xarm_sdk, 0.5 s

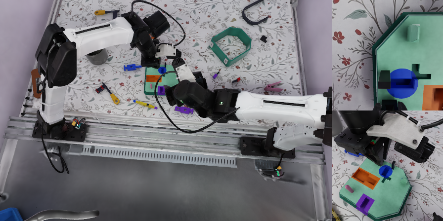R 180 -40 158, 69 44 -58, 54 -84 1, 93. L 291 48 68, 1 -26 -97, -100 -4 0, 16. Camera -154 -21 854, 31 2 -95, 8 -100 1
right.set_servo_cartesian([179.5, -39.7, 158.0, 179.2, -54.5, 33.4])
right.set_gripper_position(850)
left.set_servo_cartesian([291.1, 48.0, 68.3, 179.9, -15.0, -87.7])
left.set_gripper_position(147)

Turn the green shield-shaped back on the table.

right.set_servo_cartesian([179.5, -39.8, 157.9, 179.3, -54.4, 33.3])
left.set_servo_cartesian([291.4, 48.5, 54.2, 179.8, -14.9, -87.1])
left.set_gripper_position(0)
